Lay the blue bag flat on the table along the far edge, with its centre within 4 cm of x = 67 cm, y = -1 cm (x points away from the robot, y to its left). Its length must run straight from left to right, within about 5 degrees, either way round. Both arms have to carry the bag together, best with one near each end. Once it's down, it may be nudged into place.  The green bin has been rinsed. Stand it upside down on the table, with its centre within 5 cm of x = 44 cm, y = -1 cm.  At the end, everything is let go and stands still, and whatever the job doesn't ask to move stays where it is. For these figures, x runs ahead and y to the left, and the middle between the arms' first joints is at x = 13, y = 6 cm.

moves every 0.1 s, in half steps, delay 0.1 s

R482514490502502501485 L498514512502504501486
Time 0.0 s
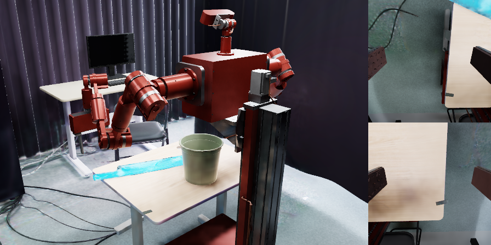C520 R568655708499600499578502562094e613627699 L400654590500600501577499564094e425628555

R467528480502506501486 L493530523505506504486
R445546466504510501494 L489548538508510506494
R427558459507514504500 L486562548509512508500
R419564453507512504500e467528464 L484568550510514506500
R418566452507512504500e463524463 L485570552510516506500
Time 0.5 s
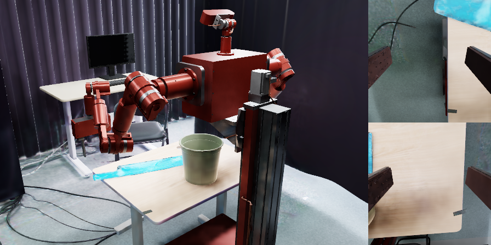C520 R554665701496600504583501556080e606632692 L398664600496600509582498558082e427631551

R418566452507514504500 L485570552509514508500
R416566450507514504500 L485570552511514509500
R415566452507514504500 L485570552511514509500
R416566450507514504500 L485570552509514508500
R427558457506510502500 L487562547508512506500
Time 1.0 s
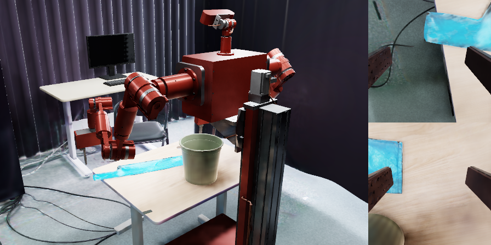C520 R531682689492599513589501545080e595638681 L394681615491598520589498546082e429635547

R436552461504508501500 L489554541506510505500
R451540472 L490542531503506503500
R465530476 L493534523
R483516489 L495518512
R497504497 L499506502
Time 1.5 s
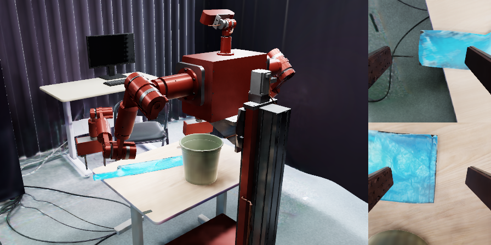C520 R517693681492598516591501542080e586640672 L391693623490597524591499542082e430635548

hold
L498504499
R503502500 L498504499
R503502500
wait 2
R503516505500500500460 L492516501500502500460
R507532511500502500460 L483532501500502500460
R505542510500502500468 L483544501500502500467
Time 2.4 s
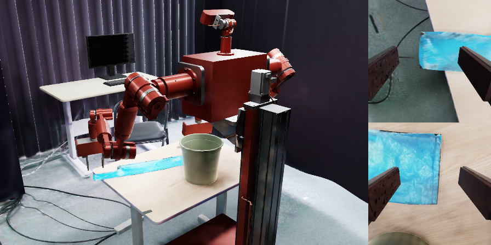C520 R517695681492598516591501541055e586640671 L390695624490597524592499540056e430635548

R504546508500502500486 L485550503500502500485
R503540505500502500494 L490544502500500500492
R503534503 L496536502
R502526501 L499526502
R501518498 L500518500
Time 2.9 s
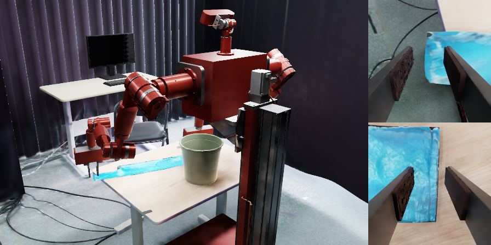C520 R517705683492598516592502539033e589642670 L387706624490597524592500540033e429635548

R501510498 L500510500
hold
hold
hold
hold
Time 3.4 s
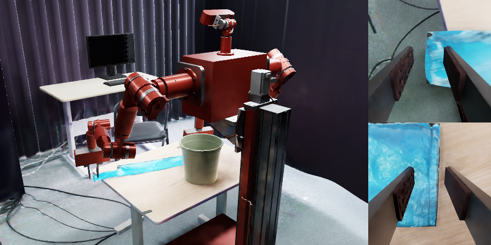C520 R517707683492598516592502539033e590642669 L387708624490597524592500540033e429635548

R500500500500500500467 L500500500500500500468
R500500500500500500467 L500500500500500500468
R502500501500500500482 L500500500500500500483
R500500500500500500492 L500500500500500500493
R500500500500500500492 L500500500500500500493
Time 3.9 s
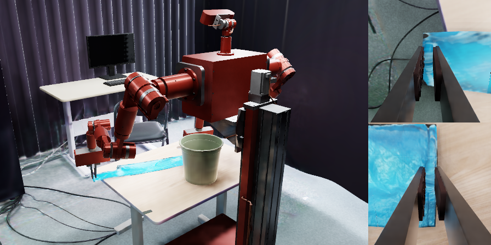C520 R517707683491598516592502539009e590642669 L387708624490597524592499540009e429635548

R500500500500500500492 L498500499500500500493
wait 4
R496482499 L504482501
R494466498 L507466504
R493444496 L507442504
R488424498 L509426505
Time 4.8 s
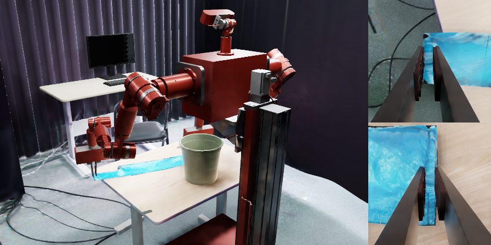C520 R518702683493598516592500539009e589641671 L388703624490597524592499539008e429635549

R492416522500496500492 L514418512502496501493
R498416546500492500492 L517418517500494500493
R502434572500490500492 L525436526500490500493
R503456589500488500492 L531454534502488501493
R503474599500488500492 L537472537500486500493
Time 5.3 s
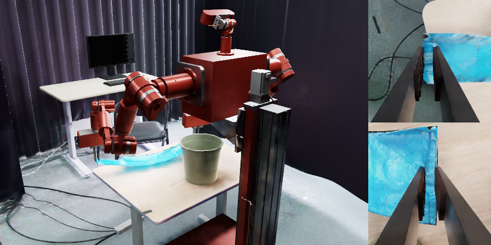C520 R517684693492598515589501546009e584635680 L393684629488597523589500545008e430632554

R500484602500486500492 L537484537500486500493
R500492602502486501492 L540492539500486500493
R500496602502486501492 L543498539500486500493
R500506602500486500492 L545508540500486500493
R499514601499486502492 L543516539500484500493e515492523
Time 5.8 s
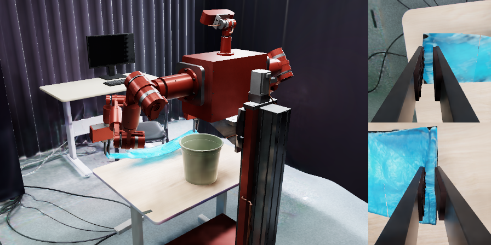C520 R517681720490598514582500558009e586627692 L404682638486597521582500557008e437630563

R497538587499488502492 L540538536500486500493e508494512
R495556577500490500492 L533558533500490500493
R498568548 L519570518500494500493
R501572524e490512481 L509572508
R502564510e491516479 L500566497e488504487
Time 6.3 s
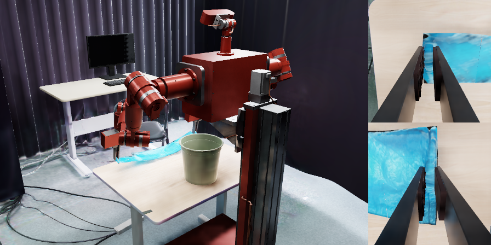C520 R517694740489598513577500564009e585622697 L412695646484597520577499564008e441630567

R505556504 L494554495e480502486
R503540503 L491540495
R503528503 L495528496
R502514501 L498514499
L498504499
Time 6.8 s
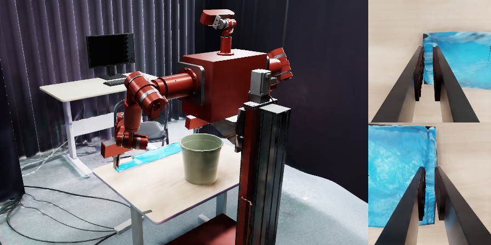C520 R518705741489598513577500564009e583624694 L411706646484597520577499564008e440631565

hold
hold
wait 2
R500496500502498501540 L501496498500498500540
R500492500502498501540 L500492500500498500540
R500476500500500500540 L500476500500500500540
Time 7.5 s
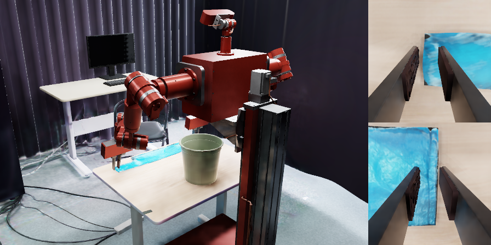C520 R517705740488598513576501565031e583624694 L411706645484597520576499565030e439630565

R501460498498502499540 L500462500500500500540
R504438485483510501533 L511440496500492484534e471482504
R508422475469518503515 L523422491499482467516e461470512
R514430452456526505500 L541426480496474452500
R524442428446532505500 L563438472495470444500
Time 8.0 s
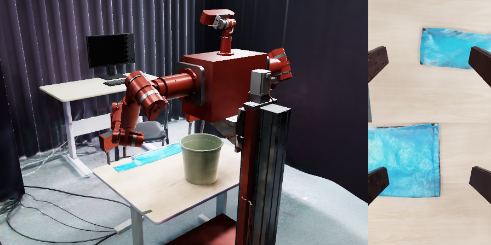C520 R519689734486599495583514554089e584621698 L416690643503598518566485573090e435628565

R530462415442534503500 L579458465495468441500
R529476410442534506500 L588474461496468439500
R531482408442534506500 L589480457495468438500e509526468
R533482408441534505500e535538477 L589482457495468438500e514534462
R532484406441534505500e540546465 L589486457495468441500
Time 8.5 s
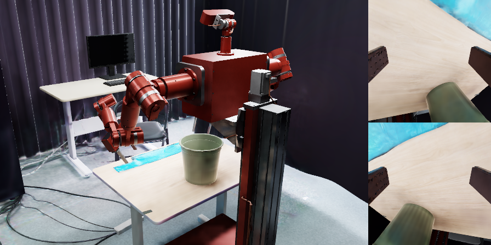C520 R526683712475585454592536515089e590623698 L436682634546586520530463588090e437630563

R530488405442534503500 L590488458495468441500
R530492405442534503500 L591490457495468438500
R530494405442534506500 L590492458495466438500
R530498405442536506500 L592498460495466438500e565546432
R530500405441534505500 L592500460495468438500e570542426
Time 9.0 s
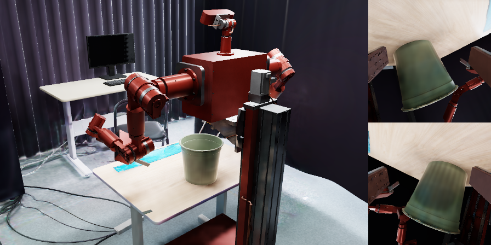C520 R534680688452550428587534465089e602636685 L459679623577551537480465591090e451641551

R528504405441534505500 L589506460493468440500
R526508407442534503500 L589508463493466440500
R526512410445532503500 L585510464495468441500
R523512414446532505500 L581512466495470444500e574510431
R522514422466520503500 L574514468498480465500e558506434
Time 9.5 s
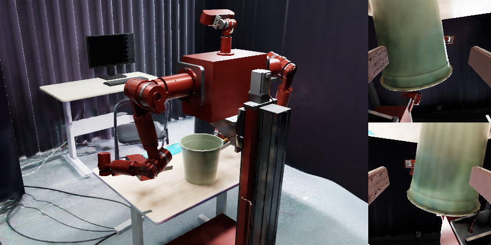C520 R541681664428509431570509429089e615647660 L482681613580509560441492580090e472648535

R521516426485510503500 L570518467497492485500
R515514442494504500500 L553514477
R512514455 L543512484
R505506478 L522506492e505502470
R502500494 L507502498e492504475
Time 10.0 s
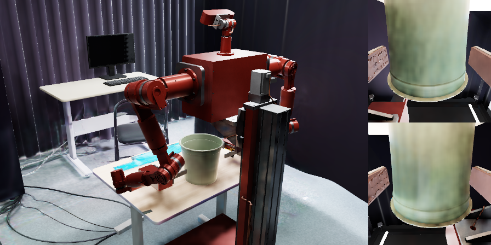C520 R546685648423500436564500423089e621649645 L496684607576500564436500576090e483648525

hold
hold
hold
R485500487 L517500511
R471500475 L533500523
R466500472 L535498527
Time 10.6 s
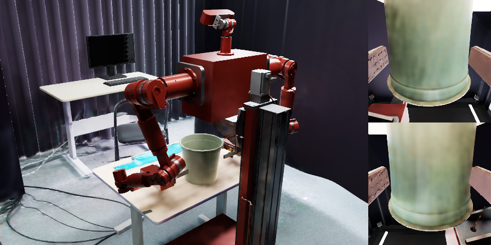C520 R542685646423500436564501423089e620649642 L500685609576500564436500576090e483649523

R471500473 L533500526e497502485
R478500479 L524500521e485506474
R485500487 L516502509
R491500492 L509500508
R494500495 L508500506
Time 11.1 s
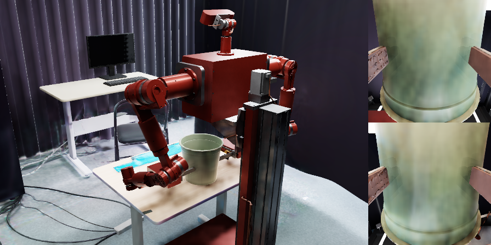C520 R537685642423500436564501423089e617650639 L505684613576500564436500576090e483649521

R494500495 L506500505e477506478
R494500495 L506500505e471506473
R494500495 L506502502
R494500495 L507500504
R495500496 L506500502
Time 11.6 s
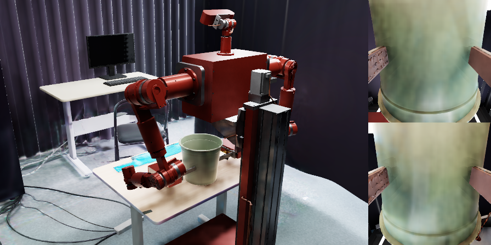C520 R537685641423500436564501423089e617650638 L506684615576500565435500576090e480649518

R495502496 L503500503e490502494
R495502496 L503502503e490502494
R495500496 L504502501
R497500495 L504500501
R497500495 L505500504
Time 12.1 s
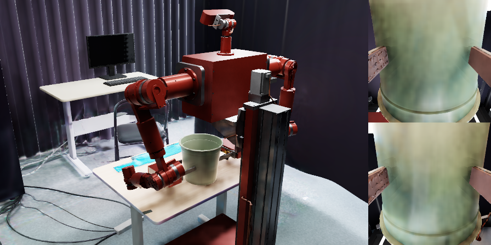C520 R537685641423500436564500423089e617650638 L506685615576500565435500576090e479650517

R495500496 L503500503
R495502496 L505500504
R495502496 L503500503
R495500496 L506500502
R497500495 L505500504
R497500495 L505500504
R495502496 L504500501
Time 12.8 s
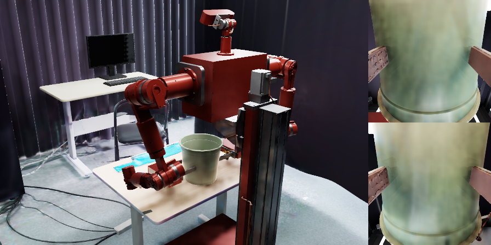C520 R537685641423500436564500423089e617650638 L506685614576500565435500576090e479650517

R497502497 L505500504
R495500496 L505500504
R497500495 L505500504
R497500495 L505500504
R497502497 L506500502
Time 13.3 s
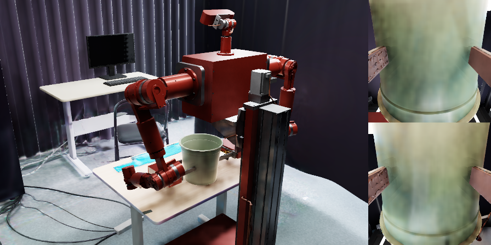C520 R537685641423500436564500423089e617650638 L506685614576500565435500576090e479650517

R497502497 L505500504
R497500495 L505500504
R495500496 L505500504
R497500497 L505500504
R498500496 L505500504
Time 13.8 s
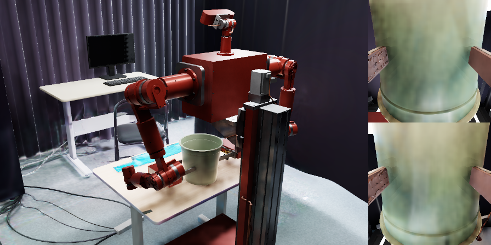C520 R537685641423500436564500423089e617650637 L506685614576500565435500576090e479650517

R498502496 L503500503
R498502499 L502500501
R498486499 L502486501
R497472497 L502472501e491500474
R496454499503500503500 L502454501504500501500e490500468
R494442500506500505500 L500442503507500504500
R493444505523500522500 L497444510526500522500
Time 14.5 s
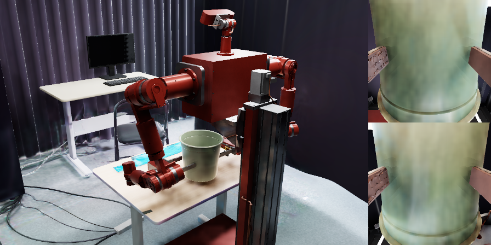C520 R537678641423501436564502423089e617649635 L506678615576501565435498576090e478650513

R488450508541500538500 L493448515544500537500
R485460511550500543500 L490460515550500543500e481502494
R485470511552498544500 L490470515553500542500e476504498
R483480514552498544500 L487478518553500542500
R483486517552500544500 L488484521552500544500
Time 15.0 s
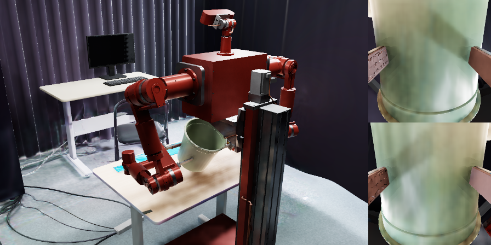C520 R534667645424501436552560439089e616649635 L503667618576501565448441562090e476650512

R482492519550500543500 L486490522552500544500
R480496520549500544500 L485494524553500542500
R479498522551500545500 L485496524553500542500
R480498520552500544500 L482496524552500544500e472502518
R480498520550500543500 L482494524552500544500e469502518
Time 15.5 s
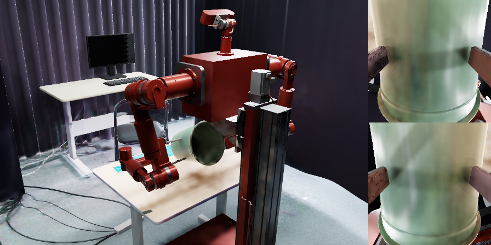C520 R530667650423501436522594475089e614650640 L499667623576501565479406526090e472650517

R480498520550498543500 L484494526553502542500
R479498522552498544500 L484496526553502542500
R480498520552500544500 L484494526553500542500
R482498519552500544500 L485494524553500542500
R483500517552498544500 L486494522553500542500
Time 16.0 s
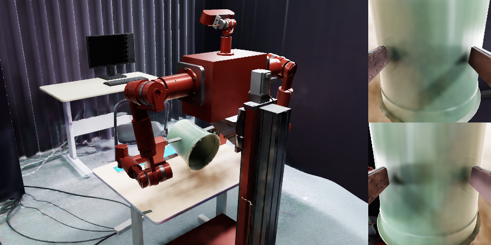C520 R524666657423501437481595525089e611650647 L494667630576501565521405477090e466650522

R484498516552498544500 L486494520552500544500
R486500514550498543500 L487494518550500543500
R487500512552500544500 L490496518552500541500
R488500511552500544500 L491496516553502542500e481498513
R491504508552498544500 L492498512553502542500e481498510
